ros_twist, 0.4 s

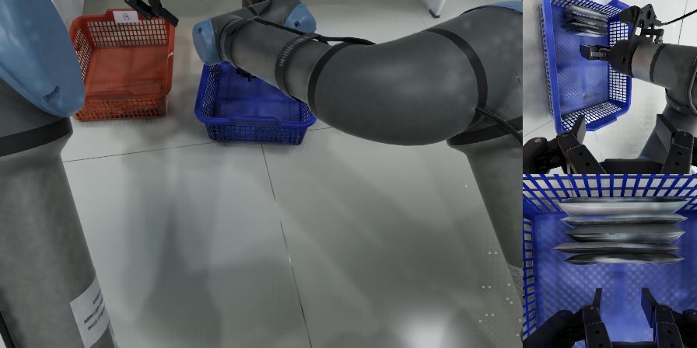R 801 -19 43, 17 -1 -99, -6 -100 0, 44. L 718 123 276, -4 -71 -71, -3 -70 71, 78. Camera 0 -3 703, 60 -2 -80, -1 -100 2

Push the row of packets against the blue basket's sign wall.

right_twist: {linear: {x: -0.034, y: 0.002, z: 0.043}, angular: {x: 0.00, y: 0.00, z: 0.00}}
right_gripper: {position: 0.044}
left_twist: {linear: {x: 0.000, y: 0.000, z: 0.000}, angular: {x: 0.00, y: 0.00, z: 0.00}}
left_gripper: {position: 0.078}
